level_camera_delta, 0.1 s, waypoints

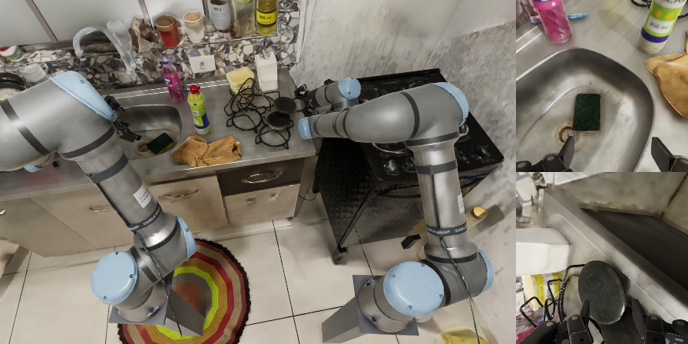R 151 964 965, -52 72 46, 44 69 -57, 53. L -507 934 794, 38 84 38, 70 0 -71, 87. Camera 1159, -1 84 54, 100 2 0

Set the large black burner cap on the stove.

R498505498500500499501 L501500499500500500499
